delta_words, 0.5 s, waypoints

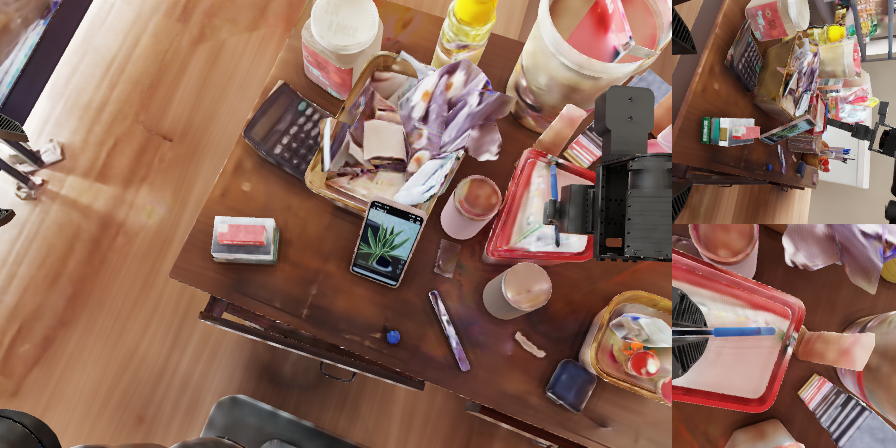R 295 707 216, 2 96 26, 100 0 -6, 7. L -372 646 247, 94 34 -2, -2 0 -100, 94. Camera 851, 0 96 28, 100 0 0

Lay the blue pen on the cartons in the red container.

R right 9 down 14 away 4 cw 1 close 7 L right 0
